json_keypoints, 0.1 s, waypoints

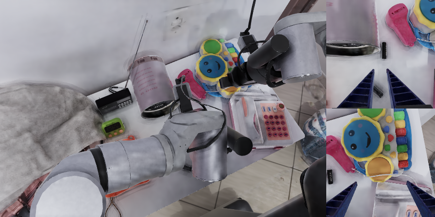R 398 -158 97, 31 -4 -95, -21 -98 -3, 103. L 377 42 76, 53 -14 -84, -18 -98 5, 26. Camera 186 199 746, 33 -15 -93, -42 -91 0
{"right": {"points": [360.2, -154.2, 210.9, 411.2, -98.3, 99.2, 384.7, -218.6, 95.0]}, "left": {"points": [314.1, 58.8, 176.0, 373.3, 19.3, 76.7, 381.5, 64.5, 74.3]}}

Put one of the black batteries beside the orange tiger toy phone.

{"right": {"points": [360.5, -154.6, 210.4, 411.6, -98.6, 98.7, 385.0, -219.0, 94.4]}, "left": {"points": [320.1, 52.5, 167.1, 380.1, 13.0, 68.2, 388.3, 58.3, 65.8]}}
